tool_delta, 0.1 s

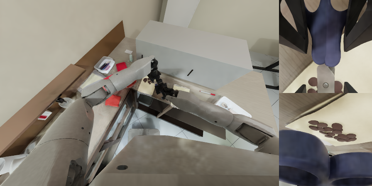R 159 624 371, -20 68 71, -91 13 -39, 33. L 138 613 415, 23 96 -13, -90 16 -41, 35. Base. Camera 741, -1 90 43, 100 1 0

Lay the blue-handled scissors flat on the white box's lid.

R503497497500498500467 L504501480499501500501 B500500500
